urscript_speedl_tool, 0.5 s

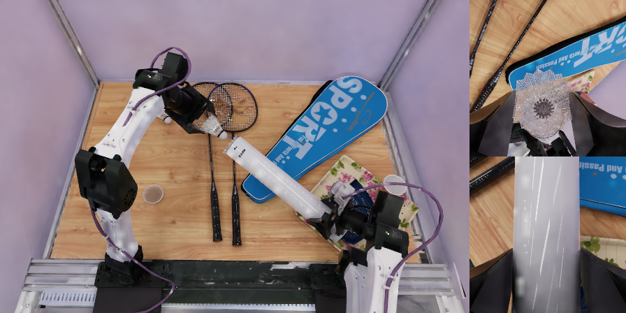R 235 850 314, -73 40 56, 61 0 79, 64. L -82 761 562, 33 88 33, 64 -47 61, 55. Camera 982, 0 86 50, 100 -1 0

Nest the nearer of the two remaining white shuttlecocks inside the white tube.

speedl(in_tool([0.000, 0.000, 0.000, 0.00, 0.00, 0.00]), a=5) # right
rq_move(129) # right
speedl(in_tool([-0.102, -0.002, 0.019, 0.00, -0.07, -0.01]), a=5) # left
rq_move(127) # left
